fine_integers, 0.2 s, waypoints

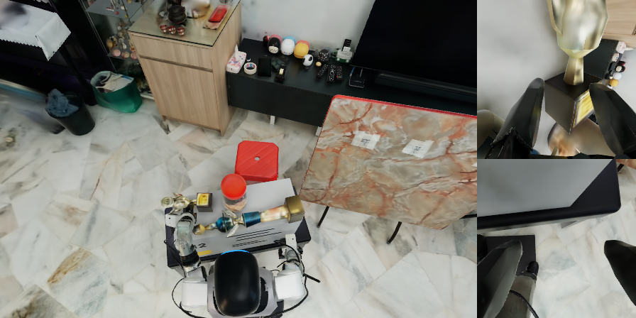R 221 -247 142, 46 -8 -88, -2 -100 8, 76. L 338 188 435, 70 -3 -71, 71 -6 70, 46. Camera -111 0 1526, 54 -2 -84, -7 -100 -2
22110,-24699,14209,29707,-15,7284,7600,33849,18845,43548,18298,16983,7185,4627

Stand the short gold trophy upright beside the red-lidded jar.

22111,-24703,14209,29706,-17,7284,7600,34219,18993,44527,18000,16876,7501,4570
